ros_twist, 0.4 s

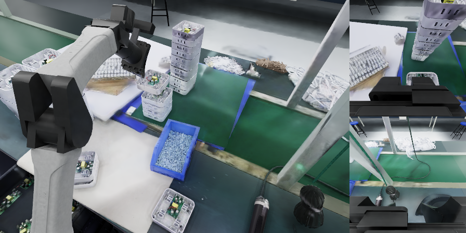R 343 -274 229, 75 2 -66, 2 -100 -1, 74. L 551 430 162, 68 3 -73, 4 -100 0, 2. Camera 82 59 585, 61 31 -73, 47 -88 2

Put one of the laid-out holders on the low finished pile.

right_twist: {linear: {x: 0.000, y: 0.000, z: 0.000}, angular: {x: 0.00, y: 0.00, z: 0.00}}
right_gripper: {position: 0.074}
left_twist: {linear: {x: 0.010, y: 0.001, z: -0.038}, angular: {x: 0.01, y: -0.01, z: 0.00}}
left_gripper: {position: 0.000}
